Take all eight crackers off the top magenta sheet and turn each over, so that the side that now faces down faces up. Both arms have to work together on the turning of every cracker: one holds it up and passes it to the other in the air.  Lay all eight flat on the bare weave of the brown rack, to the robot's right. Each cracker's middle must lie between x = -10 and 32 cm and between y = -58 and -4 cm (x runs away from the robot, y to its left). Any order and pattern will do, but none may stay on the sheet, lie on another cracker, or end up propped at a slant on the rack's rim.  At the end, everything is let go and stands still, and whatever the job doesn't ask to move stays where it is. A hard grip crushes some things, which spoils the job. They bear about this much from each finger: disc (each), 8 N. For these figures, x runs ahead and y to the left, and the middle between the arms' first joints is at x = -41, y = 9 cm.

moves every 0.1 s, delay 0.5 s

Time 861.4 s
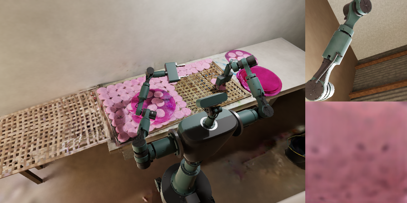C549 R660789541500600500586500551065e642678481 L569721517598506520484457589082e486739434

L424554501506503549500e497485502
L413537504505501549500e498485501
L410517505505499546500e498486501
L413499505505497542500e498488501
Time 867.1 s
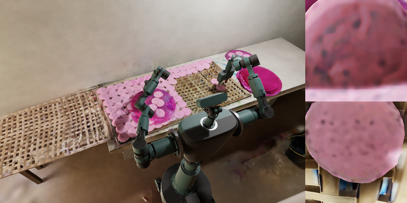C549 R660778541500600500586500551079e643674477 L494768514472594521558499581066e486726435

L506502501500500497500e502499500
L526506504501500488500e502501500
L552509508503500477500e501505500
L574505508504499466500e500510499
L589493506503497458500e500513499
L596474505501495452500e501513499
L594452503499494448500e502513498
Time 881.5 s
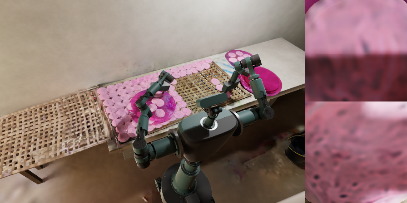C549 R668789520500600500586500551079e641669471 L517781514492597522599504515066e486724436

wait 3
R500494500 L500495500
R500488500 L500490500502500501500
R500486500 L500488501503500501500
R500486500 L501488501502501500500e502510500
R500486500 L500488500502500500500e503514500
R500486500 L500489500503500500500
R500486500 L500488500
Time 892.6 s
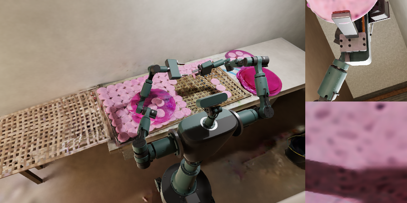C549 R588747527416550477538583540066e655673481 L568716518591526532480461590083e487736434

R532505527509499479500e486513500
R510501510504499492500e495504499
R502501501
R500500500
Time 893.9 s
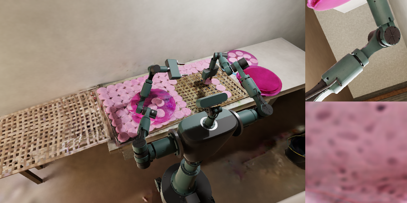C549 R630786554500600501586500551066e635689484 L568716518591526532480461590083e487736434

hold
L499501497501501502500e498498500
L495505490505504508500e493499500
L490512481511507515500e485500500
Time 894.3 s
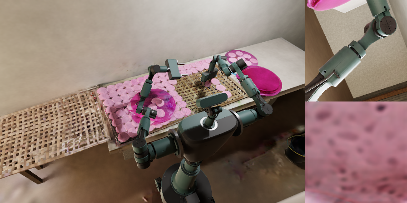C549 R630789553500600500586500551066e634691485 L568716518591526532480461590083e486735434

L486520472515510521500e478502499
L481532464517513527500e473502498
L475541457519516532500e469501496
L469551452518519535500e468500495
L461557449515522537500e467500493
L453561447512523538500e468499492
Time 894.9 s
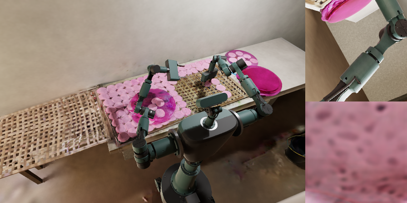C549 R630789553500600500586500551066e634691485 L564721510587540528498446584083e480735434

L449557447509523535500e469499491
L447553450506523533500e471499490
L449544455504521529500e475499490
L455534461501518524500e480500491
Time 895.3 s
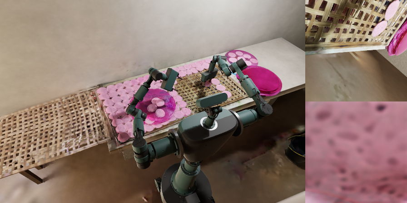C549 R630789553500600500586500551066e634691485 L551742489564574521551439560083e467735432

L465523471500513517500e485500493
L479512484500507509500e491500496
L492505494500503504500e497500498
hold
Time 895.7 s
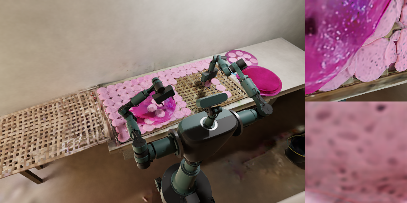C549 R630789553500600500586500551066e634691485 L532762470531594515588465532083e457735429

hold
hold
hold
L501509503e501507500
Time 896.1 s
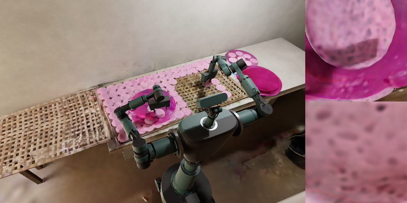C549 R630789553500600500586500551066e634691485 L519771460512598512597486517083e451735426

L501526507501500502500e503519499
L502530506502501502500e503521498
L502515502e501511498
L500503500
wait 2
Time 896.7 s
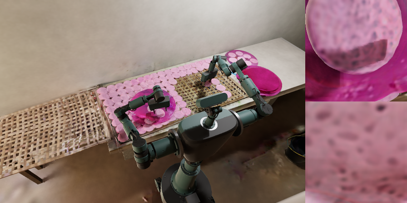C549 R630789553500600500586500551066e634691485 L519776461510599513598488516083e451737426

hold
R500500500500500500514 L500500500500500500495
R500500500500500500514 L500500500500500500495
R500500500500500500505 L500500500500500500495
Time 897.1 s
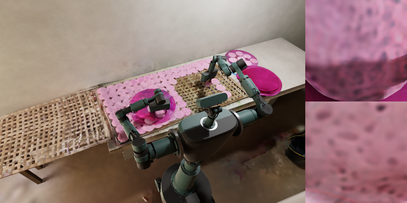C549 R630789553500600500586500551066e634691485 L519781462509599514598488515083e452741426

L500500500500500500495
L500500500500500500495
L500500500500500500495
L500500500500500500495
L500500500500500500495
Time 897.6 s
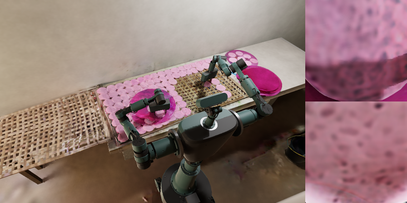C549 R630789553500600500586500551079e634691485 L519781462509599514598489515077e452741426

L500500500500500500495
L500500500500500500495
hold
hold
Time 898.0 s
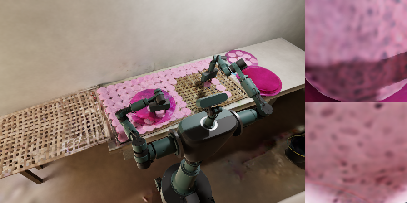C549 R630789553500600500586500551079e634691485 L519781462509599514598489515072e452741426

hold
hold
hold
hold
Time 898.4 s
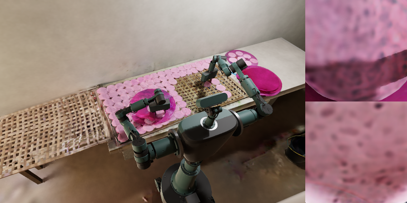C549 R630789553500600500586500551079e634691484 L519781462509599514598489515066e452741426

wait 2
R500494500 L500495500
R500488500 L500490500
R500486500 L500488500e513510504
R500486500 L500488500e517516504
R500486500 L501489500
R500486500 L501489500
R500487500 L500488500e515508504
R500490500 L500491500e519515504
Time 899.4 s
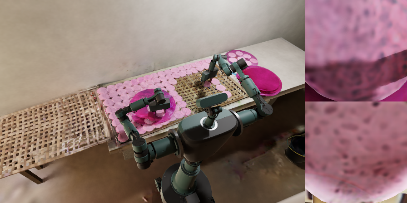C549 R630786553500600500586500551079e635689484 L519777462509599514598489515066e453741426

R501495501 L502497500
L501500500
hold
hold
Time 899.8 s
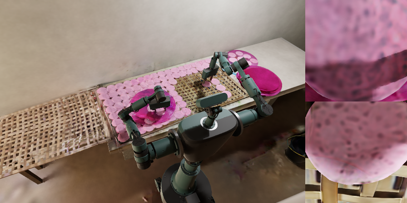C549 R630780553500600500586500552079e635687483 L519773462509599514598489515066e457743427

hold
L503499501499499499500e501499501
L511497505497497494500e504499502
L522493510496495488500e506499502
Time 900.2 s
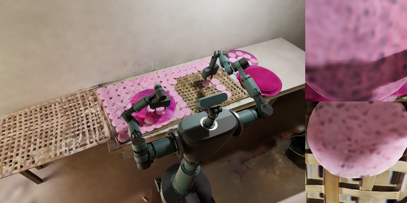C549 R629778553500600500586500552079e635686483 L519771462509599514598488515066e461746428

L533488514494494483500e509497504
L541482519492492479500e512495505
L547474524490489475500e514495505
L550466528488488470500e516495505
L551458532486487467500e517495505
L547451536485485466500e518494505
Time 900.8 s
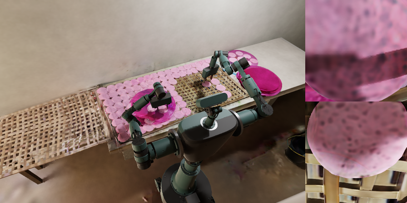C549 R629778553500600500586500552079e635686483 L526769465521597510595477521066e463746429

L543445541484485464500e519494504
L534445544482485465500e520494504
L526447546481485466500e519494503
L518451545482486468500e518495503
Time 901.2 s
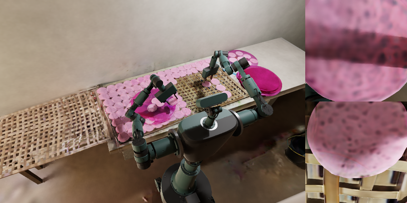C549 R629778553500600500586500552079e635686483 L550754478563577500569444545066e470744431

L511458544482487471500e517495502
L505469540483488476500e514496501
L502478532486491481500e512497501
L500486524490494486500e509497501
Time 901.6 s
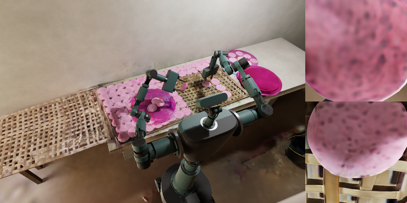C549 R629778553500600500586500552079e635686483 L565731497594535504521435573066e478742433

L500492513494496492500e505498500
L501496504498498497500e502500500
L501500501
hold
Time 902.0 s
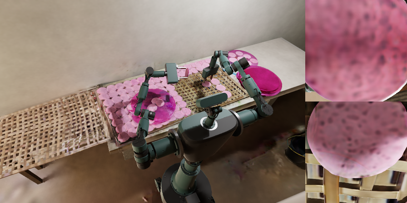C549 R629778553500600500586500552079e635686483 L568717512599504516488452587066e484740433

hold
hold
hold
R494501495498500504500e502499501
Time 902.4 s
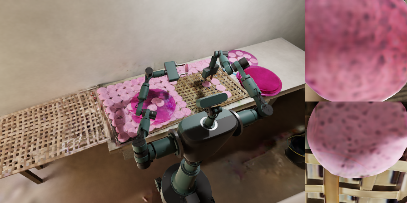C549 R629778553500600500586500552079e635686483 L568714518598494521478461589066e486740433

R479503483493500513500e508497503
R459500470488499523500e515494505
R442489461485499533500e521492506
R430469458484499542500e526490506
R426445463485499548500e530490507
R432422470488499552500e532490506
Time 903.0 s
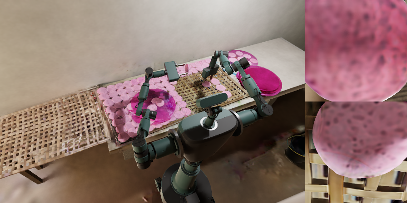C549 R627778552495600498586506551079e637686483 L568714518598494521478461590066e486740433

R448406480491501552500e532490504
R466401489494502547500e531491502
R484408496497503541500e527492501
R495426499498503532500e521494500
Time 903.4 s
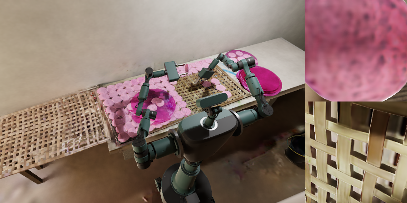C549 R600769535444580476566560546079e646682485 L568714518598494521478461590066e486740433

R501457500499502518500e513496500
R501485500500501506500e505498499
R500498501
hold
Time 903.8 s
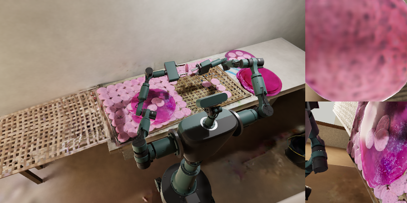C549 R580725527405511471500593536079e659678487 L568714518598494521478461590066e486740433

hold
hold
R484500491e492496496
R456503474500501501500e477489489
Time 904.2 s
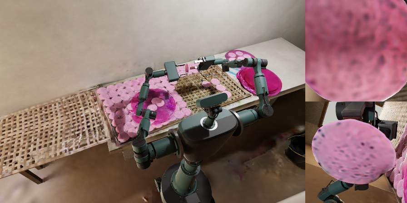C549 R580713527404495473485592535079e663677487 L568714518598494521478461590066e486740433

R453505469e474488487
R477503483e487494493
R496501496
hold
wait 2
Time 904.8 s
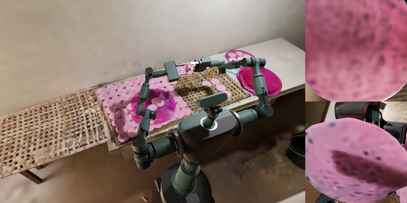C549 R569714520404494474484592535079e659675485 L568714518598494521478461590066e486740433

R500500501500501500495
R500500500500501500495
R500500500500500500495
R500499500500500500495
R500500500500500500495
R500500500500500500495
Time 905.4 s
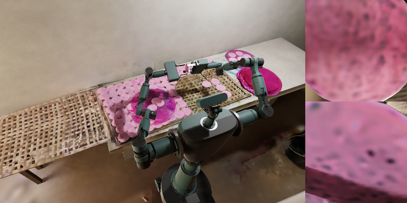C549 R566715518404494474485592535078e656674483 L568714518598494521478461590066e486740433

R500500500500500500495
hold
hold
hold
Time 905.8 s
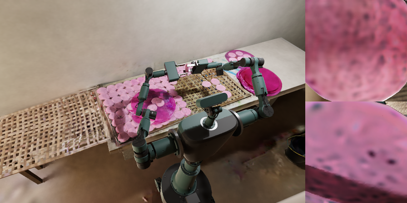C549 R566714518404494474485592536071e656674483 L568714518598494521478461590066e486740433

hold
hold
hold
hold
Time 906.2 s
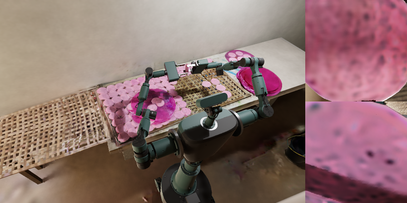C549 R566715518404494474485592536067e656674483 L568714518598494521478461590066e486740433

hold
L500500500500501500517
L500500500500501500517
L500499500500500500506
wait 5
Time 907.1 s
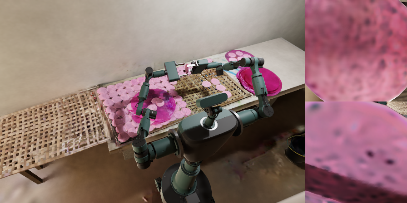C549 R566715518404494474485592536067e656674483 L568714518598494521479461590083e486739434

hold
hold
R513501504e507500502
R539502511e521502505
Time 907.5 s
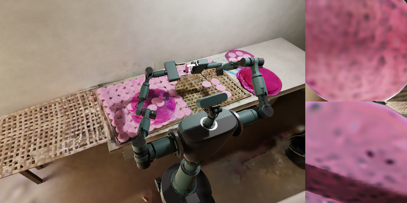C549 R566715518404494474485592536067e657674483 L568714518598494521479461590083e486739434

R544502512e524502505
R522501506e512501503
R504500501
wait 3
R498513497500499495500e496500499
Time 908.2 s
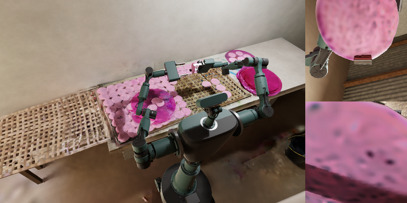C549 R580716522403494475485592536067e663674485 L568714518598494521479461590083e486739434

R496548490500497480500e484498496
R503588485501496462500e470496490
R525614486504496449500e460496485
R557618496509498441500e455496480
R588600512514499438500e453497476
R606566528518500441500e456499474
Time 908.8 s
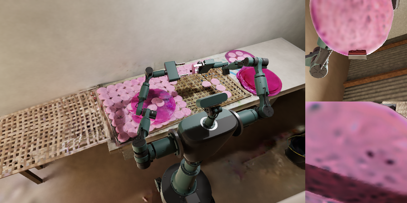C549 R579721520404501473491593536067e661674484 L568714518598494521479461590083e486739434

R604529537520501450500e463500475
R585503536518501462500e472501479
R550493523512501478500e484500487
R519495509505500492500e494500495
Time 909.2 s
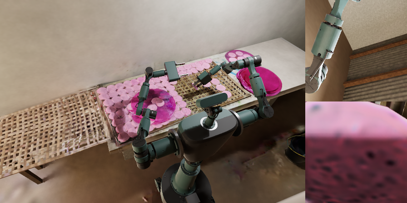C549 R596768517435572474558569543067e645673478 L568714518598494521479461590083e486739434

R503499502
hold
hold
hold
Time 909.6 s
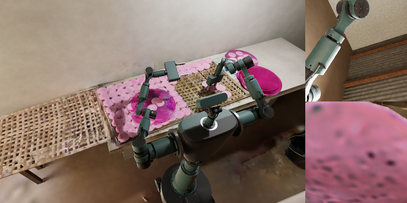C549 R637779532498600499586502551067e631673469 L568714518598494521479461590083e486739434

R500510500e498505504
R500530500e496514511
R500533500e496515512
R500516499e498508506
R501503499
hold
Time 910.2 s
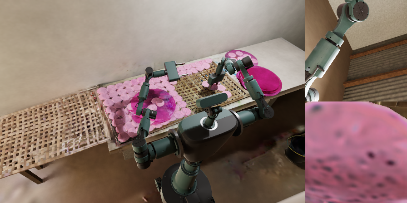C549 R638780532499600500586500551067e630673468 L568714518598494521479461590083e486739434

hold
hold
L498503497503501504500e496501500
L495511487512503512500e489499500
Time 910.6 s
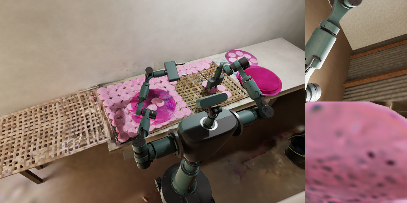C549 R638789532499600500586500551067e628677471 L568714518598494521479461590083e486739434

L490522476523507523500e479498500
L481537468530511533500e472493499
L469554462534516541500e466491497
L454564459535522545500e462488495
L438572459531527549500e461486493
L425572459525529549500e463486491
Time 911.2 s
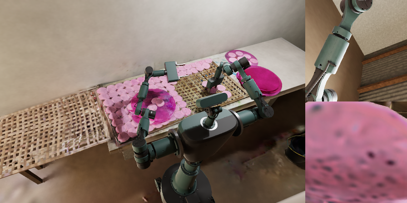C549 R638789532499600500586500551067e628677471 L567717513599505516488447584083e483738433

L416563460519530546500e463487489
L416549464512529542500e469487489
L422537469506524536500e475489490
L439523476502518526500e481492491
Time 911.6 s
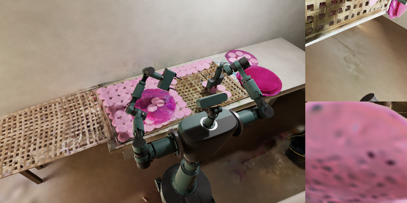C549 R638789532499600500586500551067e628677471 L548746494575565505560428534083e466734431

L464511486500511515500e489495495
L487503495500503505500e496498498
hold
hold
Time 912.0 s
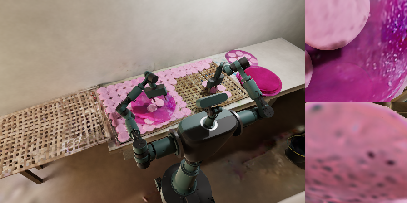C549 R638789532499600500586500551067e628677471 L516767480529596501595471491083e454729428

hold
hold
L501510501501500501500e499505500
L502528501502500502500e497515498
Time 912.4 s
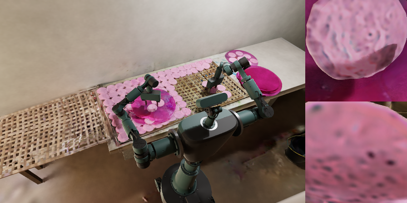C549 R638789532499600500586500551067e628677471 L503771475510600499597490477083e449728426

L502530500e497517497
L501515499e498509498
L500503499
hold
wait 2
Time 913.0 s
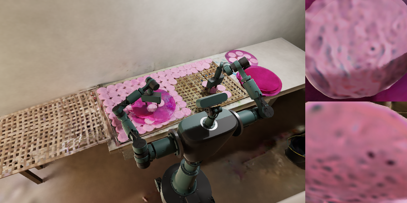C549 R638789532499600500586500551067e628677471 L504780475508600501597493477083e449730426

R500500500499500500512 L500500500500499500495
R500500500500500500512 L500500500500499500495
R500500500500500500505 L500500501501500500495
L500500500500500500495
L500500500500500500495
